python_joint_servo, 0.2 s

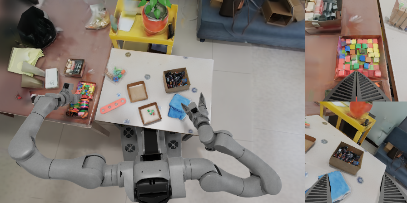R joints -138 -62 66 -168 113 -62 -56, 378 -266 248, 79 0 -61, 30 -88 38, 119. L joints -52 81 160 -95 -88 40 -6, 528 472 69, 41 -10 -91, -24 -97 0, 0. Camera 31 -15 1329, 31 -1 -95, -8 -100 -1
right.servo_j([-2.409, -1.075, 1.152, -2.929, 1.979, -1.080, -0.986])
right.gripper.move(0.119)
left.servo_j([-0.903, 1.411, 2.792, -1.651, -1.543, 0.696, -0.113])
left.gripper.move(0.000)

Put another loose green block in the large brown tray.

right.gripper.move(0.120)
left.servo_j([-0.906, 1.411, 2.793, -1.652, -1.541, 0.698, -0.114])
